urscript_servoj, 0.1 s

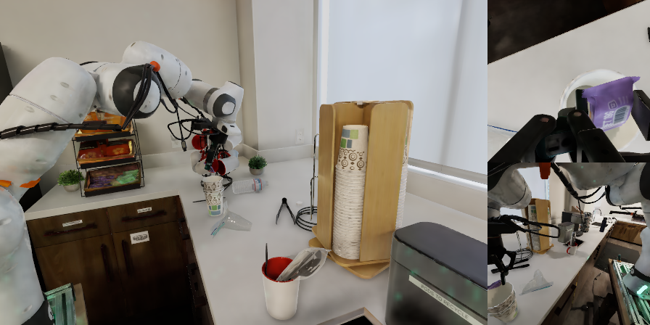R joints 13 40 16 -69 12 103 62, 616 370 225, -26 30 -92, 65 75 6, 40. Camera 138 -563 501, 56 79 -25, 81 -59 -5
servoj([0.2276, 0.7001, 0.2732, -1.2115, 0.2138, 1.7946, 1.0798])
rq_move(140)

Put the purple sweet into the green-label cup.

servoj([0.2429, 0.7640, 0.2587, -1.1014, 0.2144, 1.7219, 1.1621])
rq_move(254)
